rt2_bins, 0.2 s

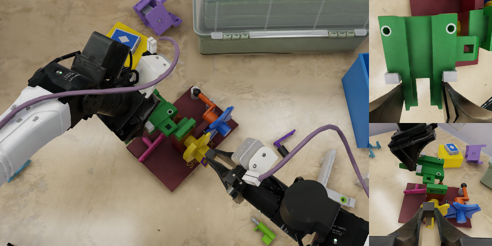R 203 -42 188, 67 73 -12, 74 -66 9, 15. L 298 117 126, 25 -38 -89, -74 -67 7, 52. Camera 1 1 849, 38 1 -93, 0 -100 -1

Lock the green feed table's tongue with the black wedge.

0 130 128 120 127 130 126 255 124 124 125 128 128 127 223
